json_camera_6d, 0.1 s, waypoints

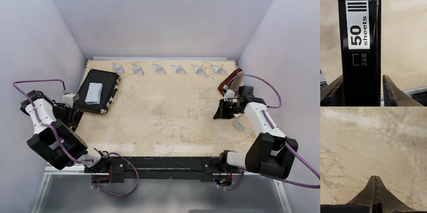R 303 56 839, -39 11 91, 92 10 38, 0. L -453 90 791, 11 22 97, 98 15 -14, 34. Camera 856, 0 -48 -88
{"right": {"position": [0.303, 0.056, 0.839], "rotation": [0.049, -0.989, 0.136, 0.918, 0.099, 0.384], "gripper": 0.000}, "left": {"position": [-0.453, 0.090, 0.791], "rotation": [0.173, -0.964, 0.201, 0.979, 0.146, -0.140], "gripper": 0.034}}

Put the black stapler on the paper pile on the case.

{"right": {"position": [0.303, 0.057, 0.839], "rotation": [0.051, -0.990, 0.135, 0.920, 0.100, 0.379], "gripper": 0.000}, "left": {"position": [-0.458, 0.080, 0.780], "rotation": [0.182, -0.964, 0.192, 0.981, 0.166, -0.097], "gripper": 0.009}}
